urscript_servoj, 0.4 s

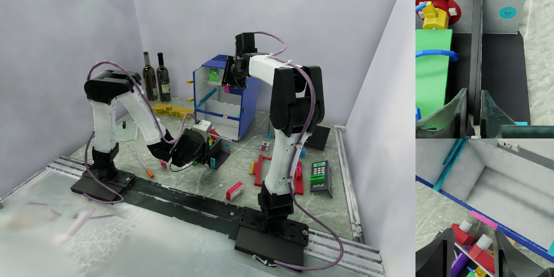R joints 32 91 84 -20 -2 18, 392 -36 288, 74 51 -45, 42 -86 -29, 27. L joints -78 104 36 37 -61 -27, 218 -15 67, 95 -20 -25, -20 -98 1, 8. Camera -447 -266 627, 77 29 -58, 35 -94 0
servoj([0.5654, 1.5894, 1.4745, -0.3554, -0.0372, 0.3101]) # right
rq_move(176) # right
servoj([-1.3557, 1.8164, 0.6318, 0.6532, -1.0706, -0.4765]) # left
rq_move(231) # left

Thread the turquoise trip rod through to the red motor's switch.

servoj([0.4226, 1.4568, 1.3220, -0.0598, -0.0675, 0.2045]) # right
rq_move(175) # right
servoj([-1.3523, 1.8110, 0.6263, 0.6364, -1.0574, -0.4815]) # left
rq_move(255) # left
